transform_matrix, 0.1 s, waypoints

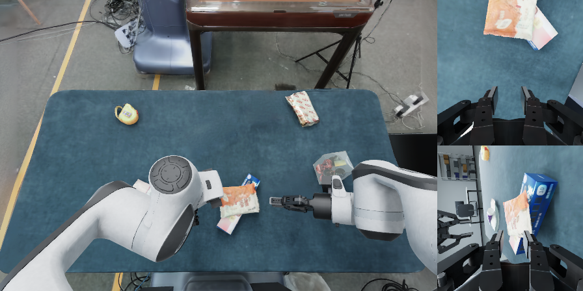R 360 -225 114, 18 89 -42, -8 -41 -91, 28. L 352 37 166, 0 0 -100, -97 -24 0, 32. Camera 240 -35 874, 39 -2 -92, -3 -100 0
right matrix: 0.981 -0.084 0.177 0.360 -0.196 -0.407 0.892 -0.225 -0.003 -0.910 -0.415 0.114; gripper: 0.028
left matrix: 0.242 -0.970 0.001 0.352 -0.970 -0.242 -0.001 0.037 0.002 -0.001 -1.000 0.166; gripper: 0.032

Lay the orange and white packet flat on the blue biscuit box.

right matrix: 0.981 -0.079 0.177 0.356 -0.194 -0.409 0.892 -0.239 0.002 -0.909 -0.417 0.138
left matrix: 0.241 -0.971 0.001 0.352 -0.971 -0.241 -0.001 0.037 0.001 0.000 -1.000 0.166
